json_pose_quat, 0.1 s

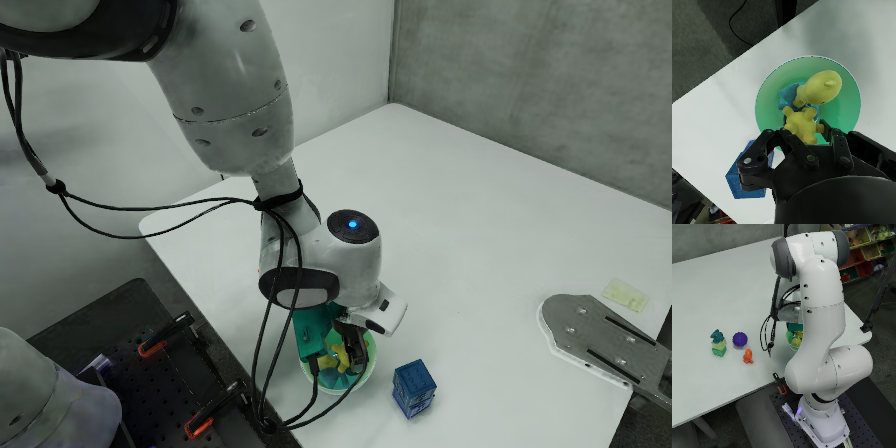R 422 -165 66, -1 0 -100, 52 86 -1, 57. Camera 179 -394 726, 50 53 -68, 72 -70 -2
{"arm": {"position": [0.422, -0.165, 0.066], "rotation": [0.003, -0.267, -0.964, 0.003], "gripper": 0.057}}

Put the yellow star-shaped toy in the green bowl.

{"arm": {"position": [0.422, -0.165, 0.068], "gripper": 0.018}}
